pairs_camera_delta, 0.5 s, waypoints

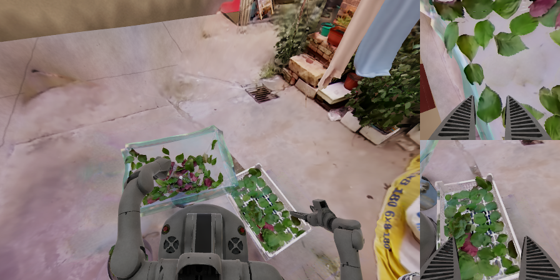R 523 402 1123, -16 10 98, 97 -18 17, 119. L -512 282 1356, -72 32 62, 63 67 39, 57. Camera 1695, 1 -64 -77

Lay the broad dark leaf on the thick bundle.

R: position x=+0 y=+0 z=+0 rotation rx=+0.0 ry=+0.0 rz=+0.1 grip=-1 | L: position x=-26 y=+18 z=+13 rotation rx=+0.0 ry=-0.2 rz=-0.3 grip=+2
